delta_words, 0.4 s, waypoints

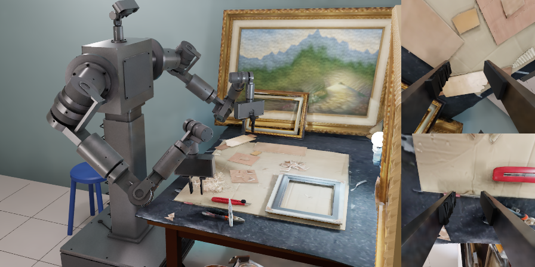R -16 825 1567, 8 99 10, 96 -5 -27, 38. L 261 776 2176, 0 100 0, -89 0 -45, 50. Camera 884, 0 34 94, 100 0 0

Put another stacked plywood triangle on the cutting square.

R left 91 down 22 near 84 tipnear 6 ccw 17 tipleft 4 open 1 L right 0 tipaway 0 close 1
